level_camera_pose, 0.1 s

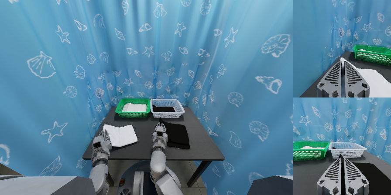R 116 539 484, 20 20 96, 98 -6 -19, 10. L -315 537 410, -36 20 91, 93 -1 37, 10. Base. Camera 656, 0 50 86, 100 0 0
R529635371520520596598494481010 L421634353464520591593499537010 B500500500

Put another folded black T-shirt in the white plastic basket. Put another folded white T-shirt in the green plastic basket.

R531633371520519596598495481000 L423633353464520591593499537000
